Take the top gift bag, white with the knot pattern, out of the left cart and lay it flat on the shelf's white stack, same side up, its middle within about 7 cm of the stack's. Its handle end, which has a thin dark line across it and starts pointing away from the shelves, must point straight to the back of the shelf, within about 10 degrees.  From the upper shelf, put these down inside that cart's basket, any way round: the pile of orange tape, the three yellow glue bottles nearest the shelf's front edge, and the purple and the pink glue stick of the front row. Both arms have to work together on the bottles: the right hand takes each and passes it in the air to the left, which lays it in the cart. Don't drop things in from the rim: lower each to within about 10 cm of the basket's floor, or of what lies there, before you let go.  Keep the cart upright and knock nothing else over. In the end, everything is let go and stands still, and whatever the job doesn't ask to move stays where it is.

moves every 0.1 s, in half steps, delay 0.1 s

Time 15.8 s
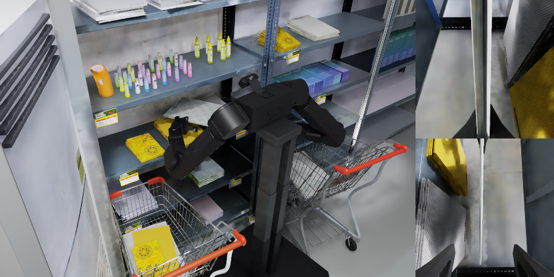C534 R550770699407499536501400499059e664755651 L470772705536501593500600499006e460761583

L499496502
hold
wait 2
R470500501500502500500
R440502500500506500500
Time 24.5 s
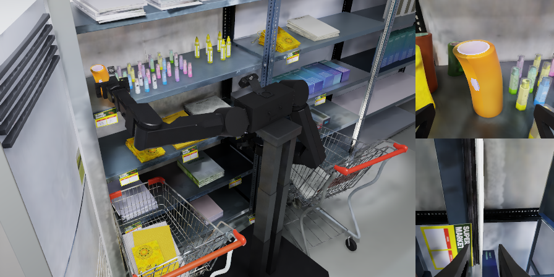C534 R548798707445493583504400494029e639777631 L387679626453506588588501547098e450667519

L491510492
L495506496
L497502497
hold
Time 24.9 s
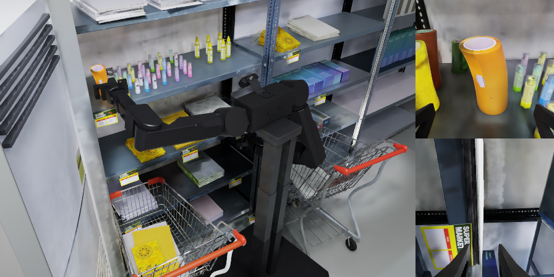C534 R548798707445493583504400494029e639777631 L386680625452507588588501548098e450667519

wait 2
L487504528500506500500
L473506553500510500500
L467504555496506499500
L469488555500506503500
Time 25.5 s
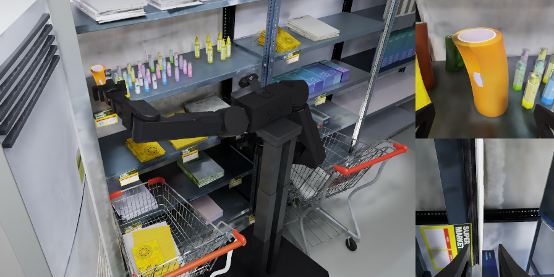C534 R548798707445493583504400494029e639777631 L383684631456509590590501544098e447663527

L465486560504506501500
L474498543
L478490544
L478484552
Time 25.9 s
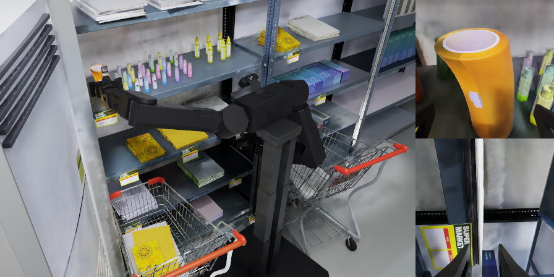C534 R548798707445493583504400494029e639777631 L378685640459509591591501541098e444657541

L473494566
L483492564
L485486542
L489486519
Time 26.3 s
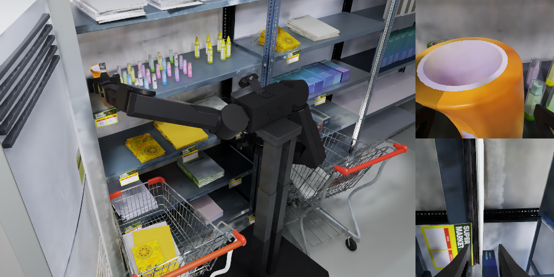C534 R548798707445493583504400494029e639777631 L373686650459509591591501541098e441655551

L499486510
L504486508
L506488508
L506486508503502500460
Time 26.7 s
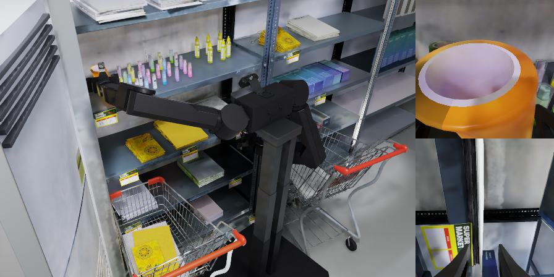C534 R548798707445493583504400494029e639777631 L372685651459509591591502541098e441655554

L508488509503502500460
L506490508503502500460
L505492507503502500460
L503494505502502501460
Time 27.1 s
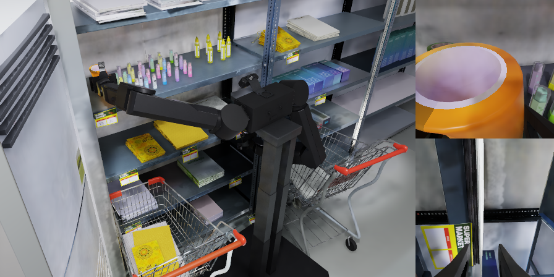C534 R548798707445493583504400494029e639777631 L372685651459508591591501541072e441655554

L502494504502502501460
L500496503
L500482494
L502466488
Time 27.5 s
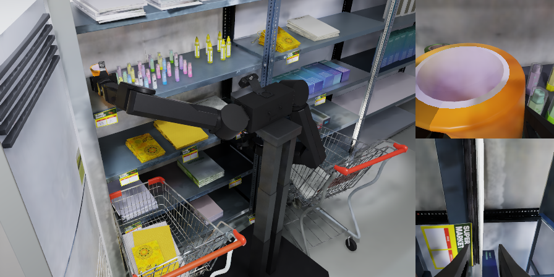C534 R548798707445493583504400494029e639777631 L373684652460508591592501540071e441655554

L504452483
L507438480
L507450482
L506470490
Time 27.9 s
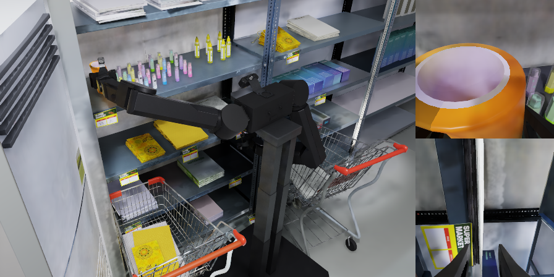C534 R548798707445493583504400494029e639777631 L373679650460509591591502540071e442653552

L507486495
L507488495
L507488495
L507488495
L505488497
L506492500
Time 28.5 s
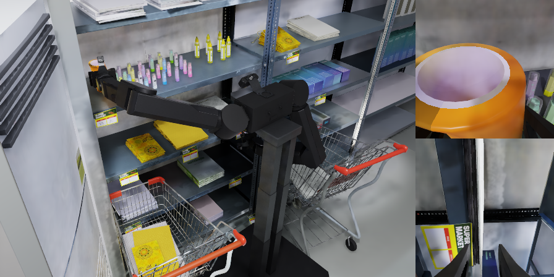C534 R548798707445493583504400494029e639777631 L373677649460508591591501541071e442653550

L504496501
hold
hold
hold
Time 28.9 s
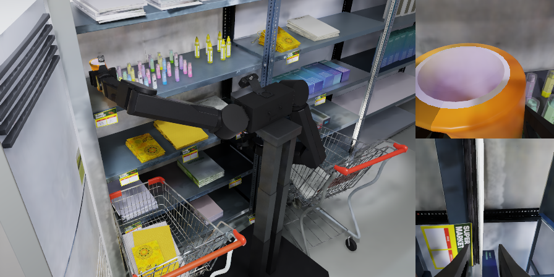C534 R548798707445493583504400494029e639776631 L374677649460508591592501540071e443653549

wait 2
R494462495485488511526 L528502451494498498490
R489424488472478521526 L557504404490496494490
R487382484474474528516 L579500375492500494490
R482374485473474532500 L584516385490502494490
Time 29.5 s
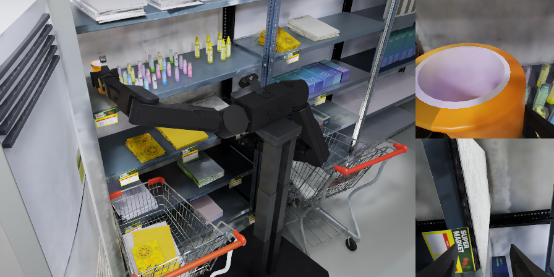C534 R547792705438501578512401511053e644774633 L379674636457512590590501543071e447658534

R480376483473474532500 L589522397488502493490
R484380484471474531500 L589516397491502492490
R487374487470474532500 L580522408492504494490
R486368488469474531500 L572532417492504494490
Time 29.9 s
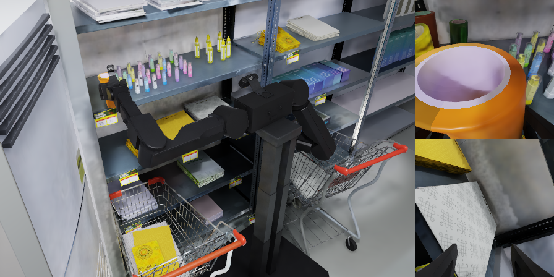C534 R544773701424506565527412540055e652768641 L394680612457526586590501544071e455684508

R482360493471478531500 L559558430485502493490
R479354500473480532500 L551570439484500494490
R476352504473482532500 L541600451476500491490
R479358506475486526500 L536630457470500486490
